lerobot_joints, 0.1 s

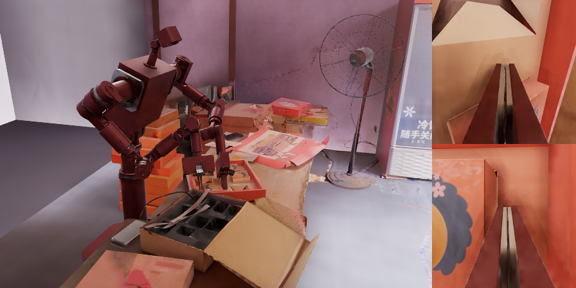R joints 151 -102 -116 -88 -20 122 78, 369 -202 56, 23 -33 -91, -87 -49 -4, 0. L joints 3 103 11 -60 -50 33 -121, 462 -141 49, 32 -62 -72, 36 -62 69, 0. Camera 977 -1679 846, -32 88 -34, 94 34 0
{"right_j1.pos": 150.7, "right_j2.pos": -102.1, "right_j3.pos": -116.0, "right_j4.pos": -87.9, "right_j5.pos": -20.1, "right_j6.pos": 122.2, "right_j7.pos": 77.6, "right_grip.pos": 0, "left_j1.pos": 2.8, "left_j2.pos": 103.2, "left_j3.pos": 10.7, "left_j4.pos": -60.1, "left_j5.pos": -49.5, "left_j6.pos": 32.8, "left_j7.pos": -121.1, "left_grip.pos": 0}

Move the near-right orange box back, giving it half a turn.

{"right_j1.pos": 150.8, "right_j2.pos": -102.2, "right_j3.pos": -116.0, "right_j4.pos": -87.5, "right_j5.pos": -19.8, "right_j6.pos": 121.7, "right_j7.pos": 77.7, "right_grip.pos": 0, "left_j1.pos": 2.9, "left_j2.pos": 103.2, "left_j3.pos": 10.7, "left_j4.pos": -60.2, "left_j5.pos": -49.3, "left_j6.pos": 32.8, "left_j7.pos": -121.4, "left_grip.pos": 0}
